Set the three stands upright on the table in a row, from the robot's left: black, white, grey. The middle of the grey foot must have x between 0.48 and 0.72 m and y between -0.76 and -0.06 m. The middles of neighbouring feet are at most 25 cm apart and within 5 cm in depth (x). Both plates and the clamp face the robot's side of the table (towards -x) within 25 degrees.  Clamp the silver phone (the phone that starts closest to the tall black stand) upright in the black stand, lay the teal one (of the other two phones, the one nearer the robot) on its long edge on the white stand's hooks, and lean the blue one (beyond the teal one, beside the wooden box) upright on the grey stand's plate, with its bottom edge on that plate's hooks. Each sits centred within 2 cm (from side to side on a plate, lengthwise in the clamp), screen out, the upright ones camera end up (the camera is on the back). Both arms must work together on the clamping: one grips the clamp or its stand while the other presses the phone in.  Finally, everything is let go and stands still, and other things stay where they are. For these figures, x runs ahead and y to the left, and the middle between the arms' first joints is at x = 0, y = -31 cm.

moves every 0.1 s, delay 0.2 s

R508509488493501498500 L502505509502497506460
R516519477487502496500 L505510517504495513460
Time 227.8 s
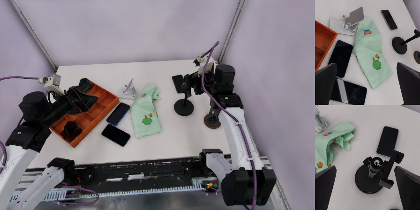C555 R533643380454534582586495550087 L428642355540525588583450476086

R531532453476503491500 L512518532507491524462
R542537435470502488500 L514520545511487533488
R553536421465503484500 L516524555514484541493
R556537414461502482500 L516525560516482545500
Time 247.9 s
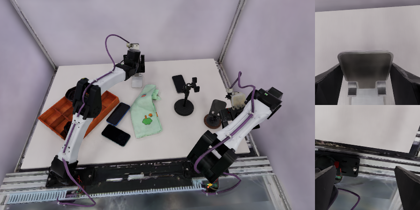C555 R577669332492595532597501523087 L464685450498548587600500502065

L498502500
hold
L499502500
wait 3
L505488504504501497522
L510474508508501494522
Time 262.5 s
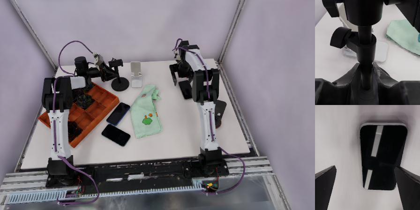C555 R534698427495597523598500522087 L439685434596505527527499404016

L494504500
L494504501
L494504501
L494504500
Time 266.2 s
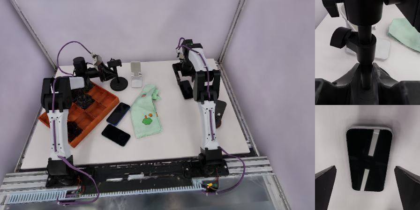C555 R539698429495597522597500525087 L437685434596505528528501404016

hold
L500502500
L500502500
R499508503501500500500 L500502500
R500515506502501501500 L500502500
R500521508 L500502500
R500526509 L501502500
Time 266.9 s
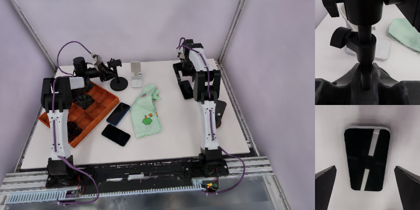C555 R539698430495597523597499524087 L437685434596505528528501404016

R500523509 L500502500
R500521508 L500502500
R500517505 L500502500
R500514502500500500500 L500502500
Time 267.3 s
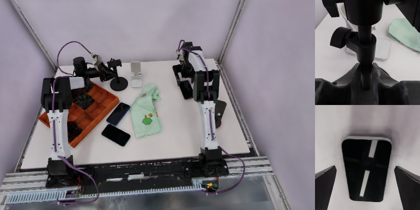C555 R539704431494597523597500524087 L437685434596505528528501404016

R501511501 L500502500
R501509500 L500502500
R501508500 L500502500
R501507500
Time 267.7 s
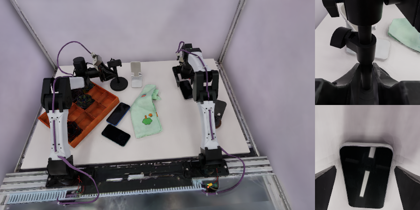C555 R539706432494597523597500524087 L437685434596505528528501404016

R501505500 L500502500
R501505500 L500502500
R501505500
R501504499 L500502500
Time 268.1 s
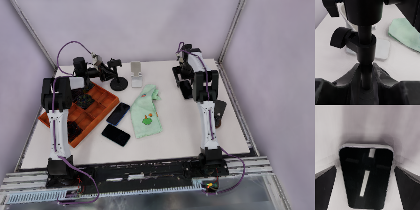C555 R539707432494597523597500524087 L437685434596505528528501404016

L500502500
L500502500
R500500500500500500460
R500500500500500500460 L500502500
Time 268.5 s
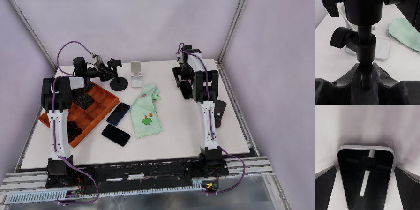C555 R539708432495597522597500524087 L437685434596505528528501404016

R499500499500500500460
R499500499500500500460
R499500499500500500460
R499500499500500500460 L500502500
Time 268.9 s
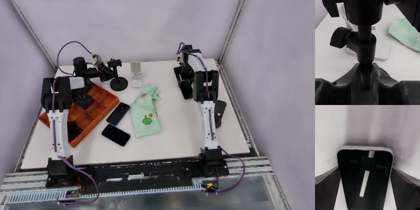C555 R540708432495597523597500524071 L437685434596505528528501404016

L500502500
L500502500
L500502500
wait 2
L500502500
L500502500
hold
R495483495500500502490 L500502500
R492465491501500503490
R485440489506502504490
R479415488510504505490
R464400480514507506490
R449394475518509507490 L500502500
